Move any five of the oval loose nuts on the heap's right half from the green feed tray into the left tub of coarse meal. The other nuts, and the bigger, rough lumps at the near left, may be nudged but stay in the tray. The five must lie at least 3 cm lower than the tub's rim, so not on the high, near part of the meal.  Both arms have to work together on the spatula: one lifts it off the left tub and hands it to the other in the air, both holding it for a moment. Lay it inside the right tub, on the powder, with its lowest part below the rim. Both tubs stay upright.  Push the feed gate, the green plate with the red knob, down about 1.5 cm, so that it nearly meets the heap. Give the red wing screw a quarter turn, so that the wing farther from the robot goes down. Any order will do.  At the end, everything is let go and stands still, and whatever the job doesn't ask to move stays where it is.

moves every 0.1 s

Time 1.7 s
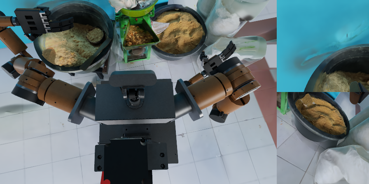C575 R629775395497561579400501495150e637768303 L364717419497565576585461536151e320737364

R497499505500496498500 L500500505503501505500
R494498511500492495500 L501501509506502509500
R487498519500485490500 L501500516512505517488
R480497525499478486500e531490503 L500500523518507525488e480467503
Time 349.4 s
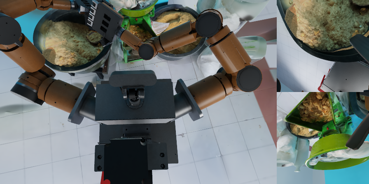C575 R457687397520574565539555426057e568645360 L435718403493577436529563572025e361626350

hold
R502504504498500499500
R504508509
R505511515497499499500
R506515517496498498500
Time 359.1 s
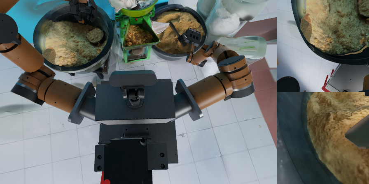C575 R599845468457590505424467444028e619743386 L421704410494577436529563572060e357625347

R506486500
R504478499501500500500
R502472498502499500500
R490467498506497501508
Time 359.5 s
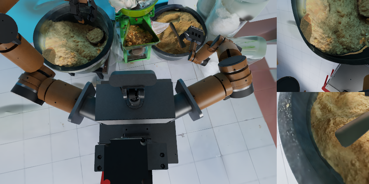C575 R599835467457590508425469441030e624735391 L421704410494577436529563572060e357625347

R478465496509496501508e496487507
R472459492512494501510e494488506
R470451491514493501508
R474450489515491500511
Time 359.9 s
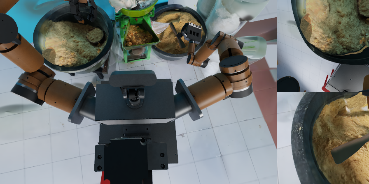C575 R587815463454586521432481429048e623730393 L421704410494577436529563572060e357625347

R476448488516488499509
R478452488515488499532
R480455490514489500530
R476455491514488500540
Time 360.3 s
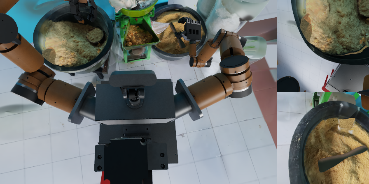C575 R576793458449580532447499415095e623725395 L421704410494577436529563572060e357625347

R472455493515487500531
R467455494516485500540
R463455493516484500536
R460458490515482500513
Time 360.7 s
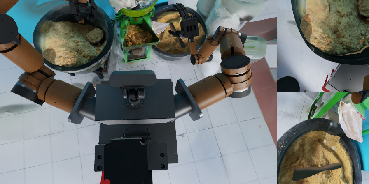C575 R561773453439571537469521407150e620721396 L421704410494577436529563572060e357625347

R459460487515481500500
R454468485514480497500
R448477483512479495500
R450485484509482493500
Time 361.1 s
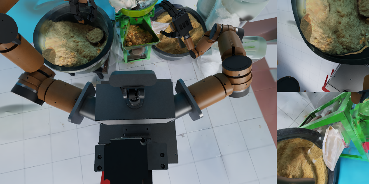C575 R540760446432567530499540408150e614716398 L421704410494577436529563572060e357625347

R453492486507484491500e486487503
R467495491505489494500e492491502
R482497496503494497500
R491499497501497498500
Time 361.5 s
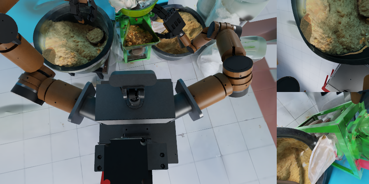C575 R528759442434571524516545412150e610712398 L421704410494577436529563572060e357625347

R498499499
hold
hold
hold
R499500501
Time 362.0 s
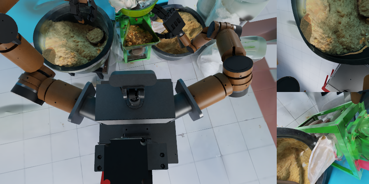C575 R527759442434571524516545412150e609712398 L421704410494577436529563572060e357625347

R498500501
R498500501
R498500502
R498500501
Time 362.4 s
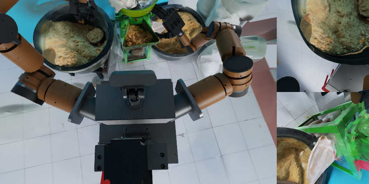C575 R527759442434571524517545412150e609712398 L421704410494577436529563572060e357625347

R498500501
R498500501
R498499501
R498500502
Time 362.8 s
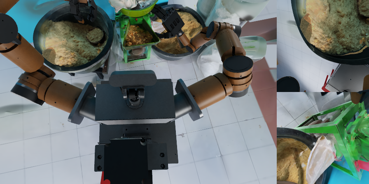C575 R526759442434571524517545412150e608712398 L421704410494577436529563572060e357625347

R498500502
R498500501
R498500501
R498500501
